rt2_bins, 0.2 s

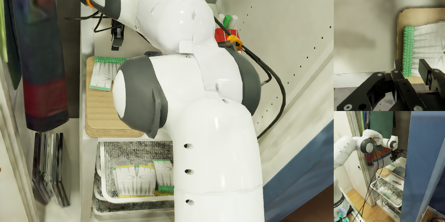R 766 102 91, -1 1 -100, -100 -1 1, 33. Camera -10 184 885, 55 -22 -81, -9 -98 20

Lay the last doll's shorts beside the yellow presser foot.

0 128 128 127 128 128 128 159
